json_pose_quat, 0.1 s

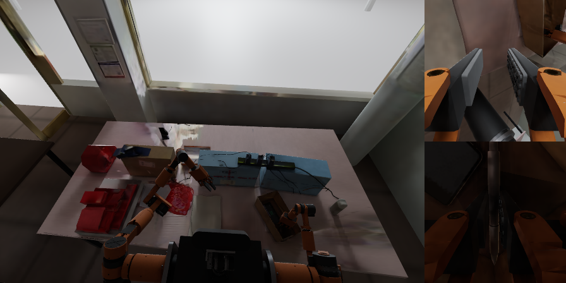R 356 -439 36, 1 0 -100, -43 -90 -1, 9. L 478 54 314, -25 -57 -79, 0 -81 58, 26. Camera -95 13 1419, 66 4 -75, 6 -100 -1
{"right": {"position": [0.356, -0.439, 0.036], "rotation": [0.002, -0.976, 0.219, -0.002], "gripper": 0.009}, "left": {"position": [0.478, 0.054, 0.314], "rotation": [0.304, 0.944, -0.037, -0.121], "gripper": 0.026}}

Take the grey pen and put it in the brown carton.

{"right": {"position": [0.355, -0.439, 0.027], "rotation": [0.002, -0.977, 0.215, 0.000], "gripper": 0.000}, "left": {"position": [0.478, 0.054, 0.313], "gripper": 0.028}}
